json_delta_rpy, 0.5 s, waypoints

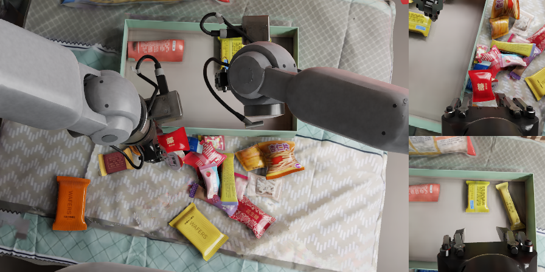R 482 -47 99, 27 9 -96, 19 -98 -4, 57. L 342 80 85, 6 -20 -98, -94 -35 2, 40. Camera 120 -30 1170, 22 3 -97, 14 -99 0

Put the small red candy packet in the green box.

{"right": {"position": {"x": -90.5, "y": -5.9, "z": -4.7}, "rotation": {"roll": 3.3, "pitch": 1.6, "yaw": 7.2}, "grip": 0.51}, "left": {"position": {"x": 86.3, "y": 28.3, "z": -1.7}, "rotation": {"roll": 0.2, "pitch": -0.7, "yaw": -7.7}, "grip": 0.42}}
